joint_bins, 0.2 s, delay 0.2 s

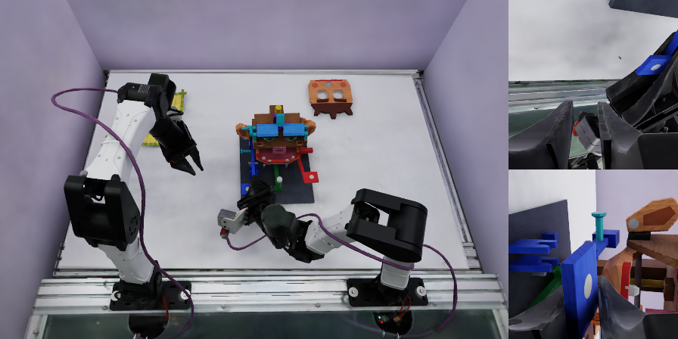R joints 68 106 36 57 35 -75, 271 39 106, 83 53 -19, 24 -2 97, 15. L joints -9 97 92 -80 20 -33, 278 186 182, 0 -34 -94, 41 -86 32, 19. Camera -164 54 954, 49 -2 -87, -2 -100 1

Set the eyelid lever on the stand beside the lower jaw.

127 127 129 125 127 128 0 128 128 128 128 128 128 58
